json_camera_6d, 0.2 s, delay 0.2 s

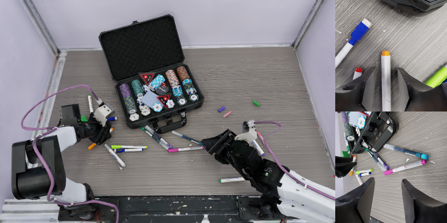R 142 112 901, -38 -46 80, 66 48 59, 41. L -242 82 1040, 52 -9 85, 71 60 -37, 31. Camera 951, -3 -50 -86
{"right": {"position": [0.142, 0.112, 0.901], "rotation": [0.651, -0.750, -0.118, 0.655, 0.476, 0.587], "gripper": 0.041}, "left": {"position": [-0.242, 0.082, 1.040], "rotation": [0.476, -0.794, -0.377, 0.709, 0.601, -0.369], "gripper": 0.031}}

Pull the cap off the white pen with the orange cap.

{"right": {"position": [0.142, 0.111, 0.901], "rotation": [0.651, -0.750, -0.118, 0.654, 0.476, 0.587], "gripper": 0.042}, "left": {"position": [-0.244, 0.082, 1.042], "rotation": [0.478, -0.797, -0.368, 0.716, 0.597, -0.362], "gripper": 0.031}}
